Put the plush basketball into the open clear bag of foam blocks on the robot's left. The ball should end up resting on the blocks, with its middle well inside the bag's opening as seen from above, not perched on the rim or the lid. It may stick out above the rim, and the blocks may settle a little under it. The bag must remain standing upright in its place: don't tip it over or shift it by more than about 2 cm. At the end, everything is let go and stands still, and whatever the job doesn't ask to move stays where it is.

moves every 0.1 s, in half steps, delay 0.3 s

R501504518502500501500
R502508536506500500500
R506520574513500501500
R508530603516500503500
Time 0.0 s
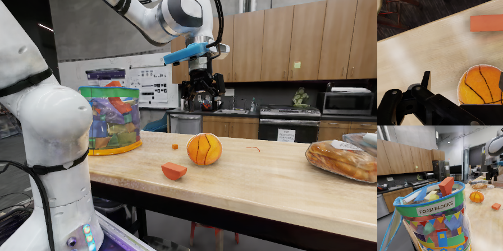C512 R509522392503598482424513563088e414433331

R511544618518500503500
R514554621520502504500
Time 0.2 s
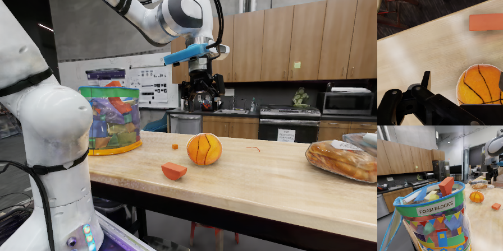C512 R509523394502599483423512563088e415433332

R515558604518502503500
R514558586516504504500
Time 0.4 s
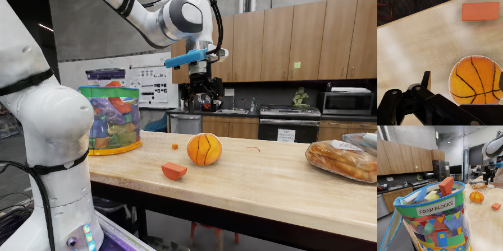C512 R509525400502599488422509563088e417432334

R513546562512504503500
R511536546510502502500
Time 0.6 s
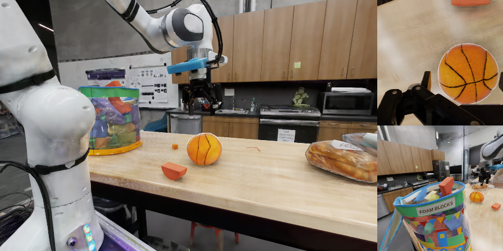C512 R509529408501600493422505562088e421431337

R509520530506502500500
R507508520
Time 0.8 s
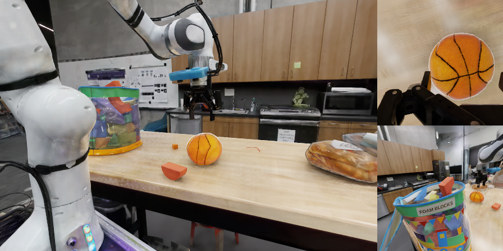C512 R510534414500600496422503563088e424431341

R505500513
R503496512
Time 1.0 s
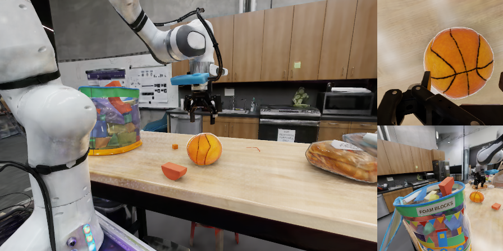C512 R510537417500600498422501563088e426431343

R503494512
R502496510
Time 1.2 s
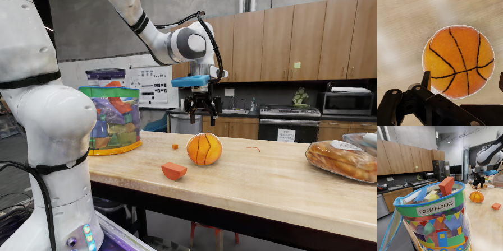C512 R510538417500600498422501563088e427431344

R504496506
hold
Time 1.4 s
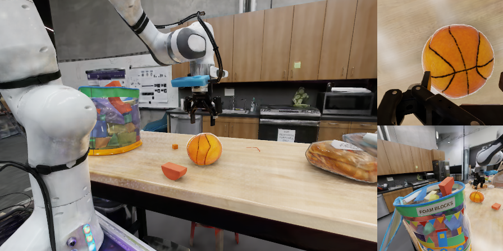C512 R511538418500600498423501563088e427431344

hold
hold
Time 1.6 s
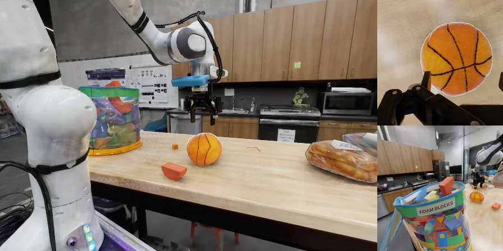C512 R511537419500600499423500563088e427431344

hold
hold
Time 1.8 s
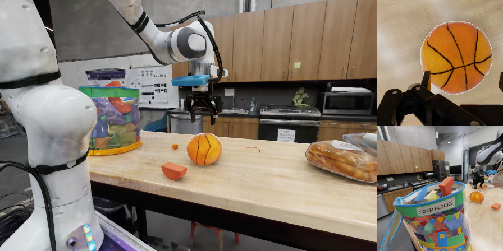C512 R511537419500600500423500564088e427431344

hold
hold
